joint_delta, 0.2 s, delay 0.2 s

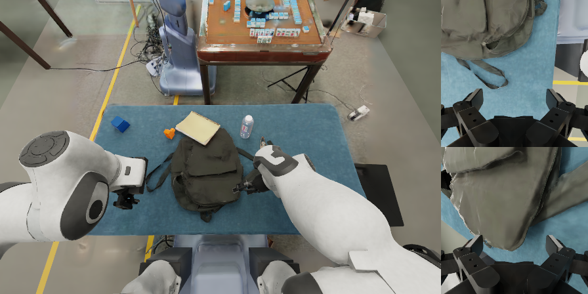R joints 51 12 -46 -150 66 124 -100, 349 -104 76, -18 64 -75, 2 -76 -65, 85. L joints 1 -41 1 -153 0 112 45, 330 258 316, 0 0 -100, -100 -2 0, 85. Camera 225 -18 890, 39 1 -92, 0 -100 -1

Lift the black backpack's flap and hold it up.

R501494499498499502502500
